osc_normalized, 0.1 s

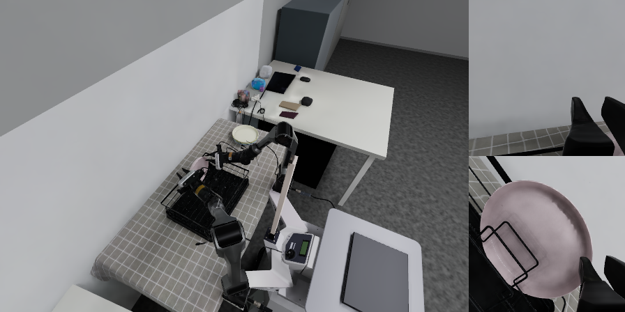R 408 -183 181, 93 22 -29, 36 -57 73, 17. L 411 28 283, 95 -31 -3, -30 -94 17, 26. Camera -91 502 1101, 30 -61 -73, -89 -45 1

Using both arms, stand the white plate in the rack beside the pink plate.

[0.015, -0.133, 0.026, 0.075, 0.042, -0.105, 0.63, 0.000, 0.000, 0.000, 0.000, 0.000, 0.000, 0.48]
